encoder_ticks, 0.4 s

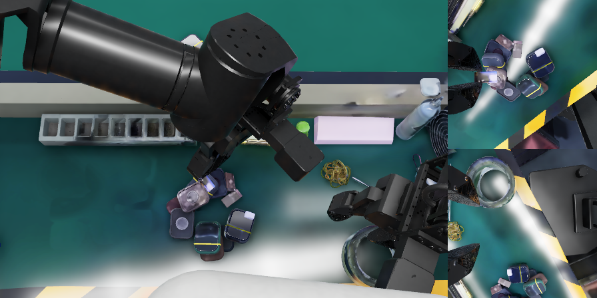R joints -49 -50 64 -119 23 -23 85, 309 -99 131, -7 20 -98, 12 97 19, 56. L joints -88 32 -113 -109 12 50 -81, 318 147 93, -38 20 -90, -81 41 43, 15. Camera 141 47 864, 28 10 -95, 34 -94 0
1495,1474,2774,700,2304,1785,3017,56,1048,2415,768,810,2181,2622,1123,15

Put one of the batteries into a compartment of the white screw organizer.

1517,1642,2803,738,2325,2053,3069,56,941,2574,612,627,1957,2475,1214,9
